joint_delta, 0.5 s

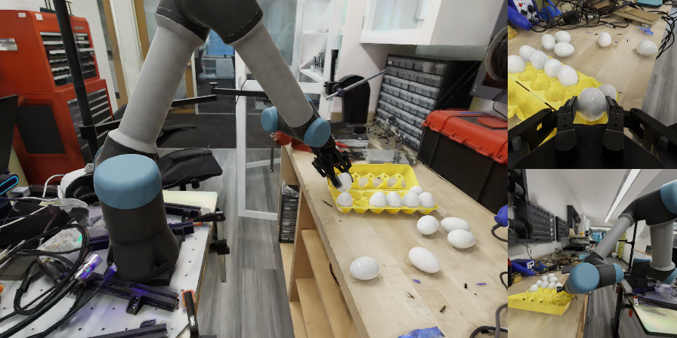R joints -151 -61 110 -141 -140 88, 522 226 79, 38 -66 -64, -86 -50 0, 42. Camera 223 -465 455, 4 90 -44, 100 -4 2

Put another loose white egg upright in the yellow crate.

R502523504473500503488
